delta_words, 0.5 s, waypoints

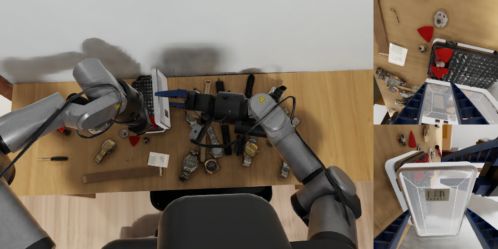R -63 968 310, -95 25 19, -26 -97 -2, 93. L -107 960 252, 23 97 1, -31 6 95, 40. Camera 1050, 0 97 24, 100 0 0

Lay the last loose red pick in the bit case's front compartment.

R tipaway 0 close 10 L left 19 down 15 near 19 tipnear 7 ccw 31 tipleft 5 close 1
